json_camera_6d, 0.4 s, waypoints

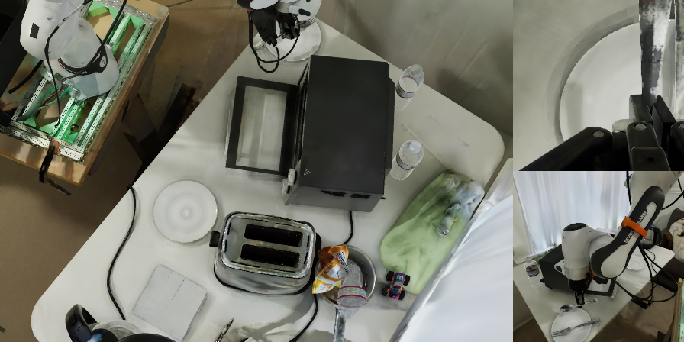R 79 -390 1542, 3 28 96, -43 -87 26, 7. Camera 1449, 0 -31 -95
{"arm": {"position": [0.079, -0.390, 1.542], "rotation": [-0.905, 0.415, -0.097, -0.426, -0.866, 0.264], "gripper": 0.007}}

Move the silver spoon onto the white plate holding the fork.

{"arm": {"position": [0.105, -0.389, 1.593], "rotation": [-0.896, 0.424, -0.135, -0.445, -0.853, 0.272], "gripper": 0.000}}
